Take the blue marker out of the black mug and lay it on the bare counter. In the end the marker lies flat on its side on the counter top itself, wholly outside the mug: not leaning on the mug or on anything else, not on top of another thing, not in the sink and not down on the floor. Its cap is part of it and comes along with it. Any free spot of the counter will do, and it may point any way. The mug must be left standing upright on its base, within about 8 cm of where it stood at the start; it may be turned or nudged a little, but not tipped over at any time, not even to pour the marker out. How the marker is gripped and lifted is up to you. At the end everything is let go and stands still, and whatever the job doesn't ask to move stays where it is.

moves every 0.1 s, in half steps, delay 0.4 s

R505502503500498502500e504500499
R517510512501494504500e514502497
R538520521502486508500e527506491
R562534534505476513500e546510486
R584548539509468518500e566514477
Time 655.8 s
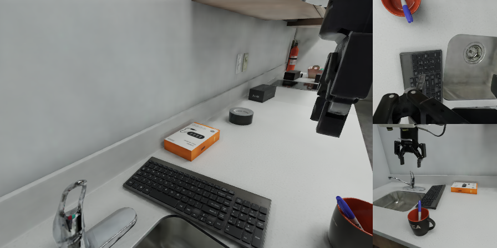C525 R547532307488598486449481416082e654450250

R599558535510462522500e583522469
R607564525513458526500e596528464
R606568513514456530500e603534458
R599570500514454530500e604538455
R588566488516456529500e598540457
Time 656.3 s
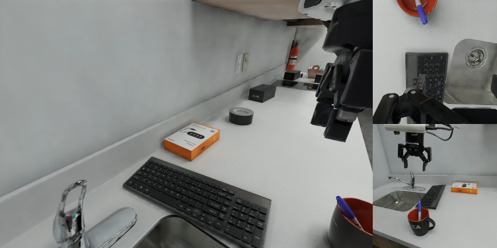C525 R554537312485598484460480411082e657451250

R574560482515460527500e591540459
R555548480515466525500e577538462
R539532482511476520500e560532469
R524516490510486514500e544524477
R514504497508492508500
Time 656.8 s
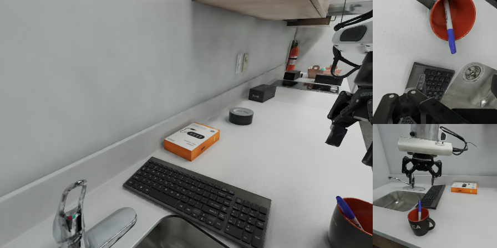C525 R571550315475595483488480403082e670454247

R509500502508496506500
R507498504507498504500
R507500504505498505500
R507500504505498503500
R507500504
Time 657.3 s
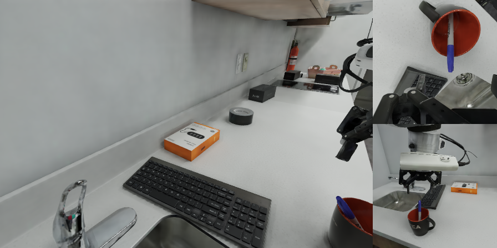C525 R576555312470594483502482402082e677458244

R507498502
R504498501
hold
hold
hold
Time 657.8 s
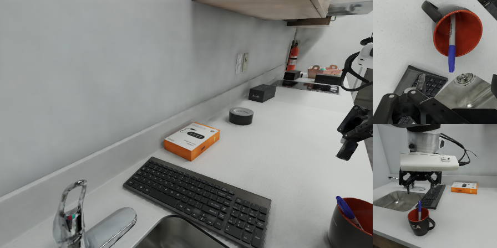C525 R576555313469594484503484401082e678458243

hold
hold
R487528499500506498460
R474556494499512496460
R463580491499516494460
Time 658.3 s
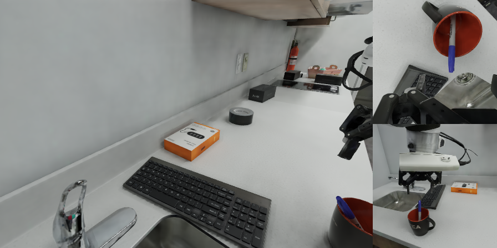C525 R577555313468594485503485401082e679459242

R466568486496514493467
R463566484494514493476
R461562485494516493486
R464550488495514495495
R470540489495512495500
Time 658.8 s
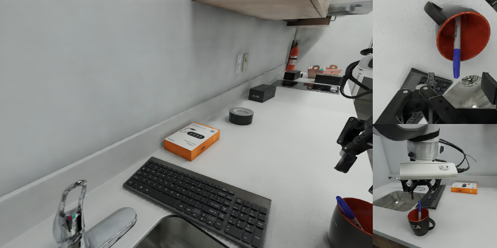C525 R575561313468594487500487401057e677458244

R477524489495508497462
R480510493495508497461
R482502492496506499464
R482500492496506499473
R482498492496506499483
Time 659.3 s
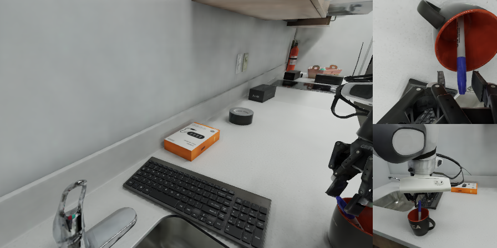C525 R572571312470594488495486401037e670454250

R482498492496506499487
R484500494498504499487
R487500497500504498487
R490500500
R495500503
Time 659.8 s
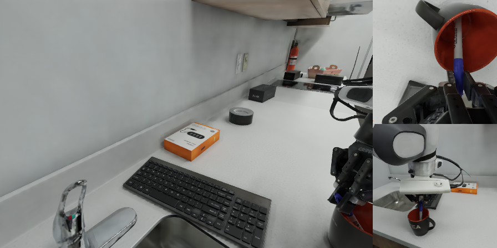C525 R571572311470594488494485401013e669453251

R499500504
R501500504
R489476505500496494490
R475454508503494489490
R462426512505490480490
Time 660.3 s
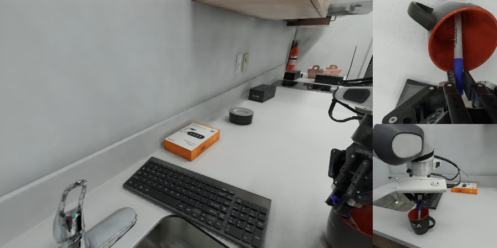C525 R569572310470595488491484402013e667453251

R456410515505486472490
R455402519506486468490
R457402525506486466490
R475432523503490472490
R495464520503494479490
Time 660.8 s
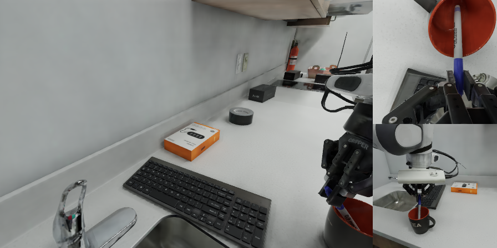C525 R564566311474596489493487401013e665452251

R512490516500498485490
R521500511501500489490
R525500508500500492490
R526496506500500492490
R522494507500500494490
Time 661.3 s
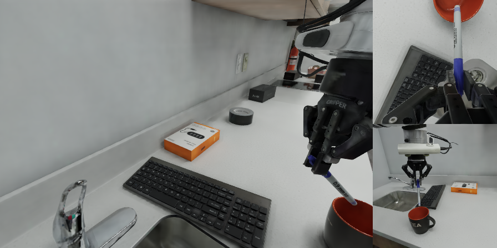C525 R555551313486599491498490400013e657450253

R516494506
R512496505
R507498502
R504498499
hold
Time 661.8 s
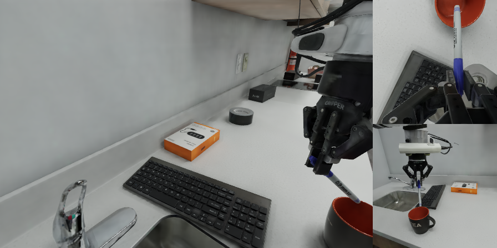C525 R557552314491599491498490400013e656450253

hold
hold
hold
hold
R501504498
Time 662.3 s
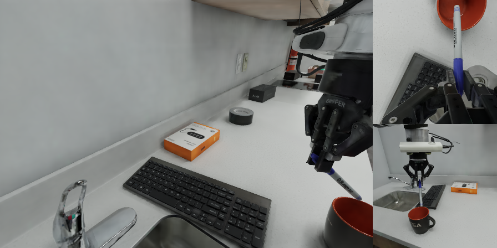C525 R558551315491599491498490400013e656450253

R501504498
R501504498
R501502498
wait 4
R503504514501498489490
R509508527503498479490
R515520550504498466490
R512530571505500455490
R507546585505500455490
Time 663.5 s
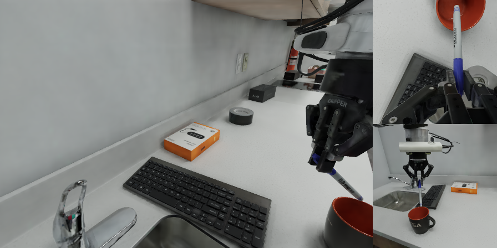C525 R558551314491599491498491400013e655450254

R502560590503502456490
R497562579503502462490
R499568577502502467490
R500570576502502468490
R500562568501502471490
